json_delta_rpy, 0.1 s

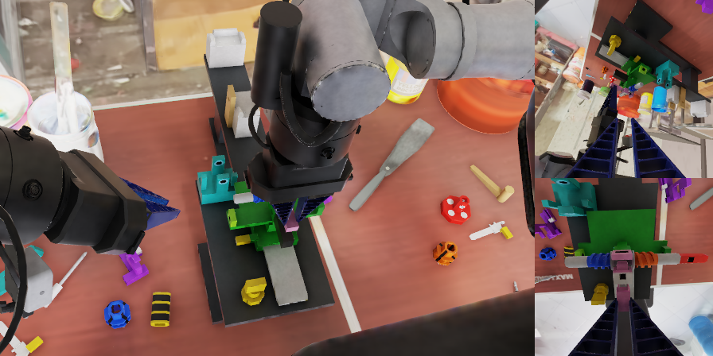R 323 -2 257, 0 0 -100, -4 -100 0, 15. L 310 161 361, 11 -67 -74, 86 43 -26, 18. Camera 38 198 856, 49 -26 -83, -28 -95 14

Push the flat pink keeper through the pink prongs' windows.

{"right": {"position": {"x": 1.7, "y": -0.1, "z": 0.1}, "grip": 0.00}}
